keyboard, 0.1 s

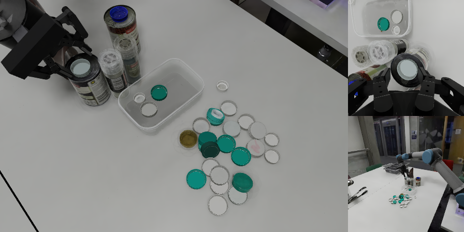R -197 405 331, 26 93 26, -70 37 -62, 48. Camera 547, -1 89 46, 100 1 0

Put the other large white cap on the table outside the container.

> d9 r11 s5 e2 j1 x1
